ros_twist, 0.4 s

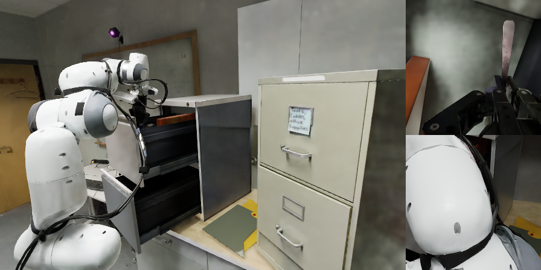R 512 299 566, 2 20 -98, 5 98 20, 6. Camera -184 -539 760, 81 53 -24, 54 -84 -5

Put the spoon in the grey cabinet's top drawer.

twist: {linear: {x: 0.017, y: 0.006, z: -0.115}, angular: {x: -0.13, y: 0.20, z: 0.14}}
gripper: {position: 0.000}
